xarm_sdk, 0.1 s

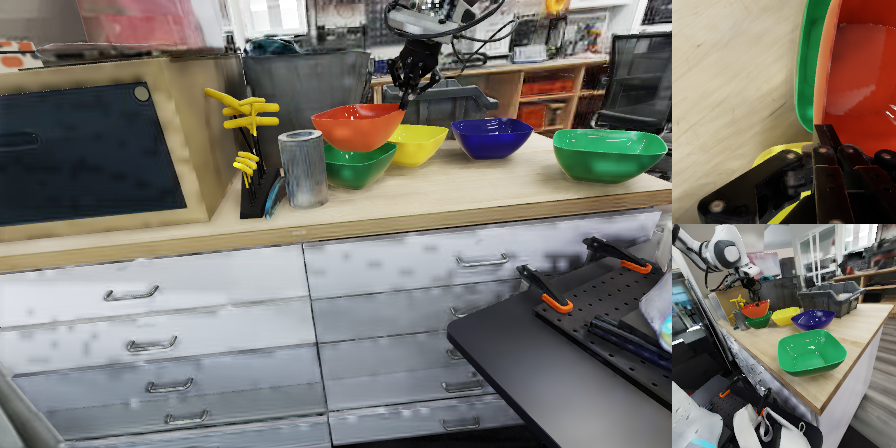R 550 128 189, 26 18 -95, 79 53 32, 2. Camera -102 584 311, 82 -33 -47, -41 -91 -8
arm.set_servo_cartesian([549.8, 128.5, 189.0, 161.4, -0.2, 123.8])
arm.set_gripper_position(19)

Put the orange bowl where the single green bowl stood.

arm.set_servo_cartesian([548.3, 128.9, 190.5, 161.4, -0.1, 123.8])
arm.set_gripper_position(0)
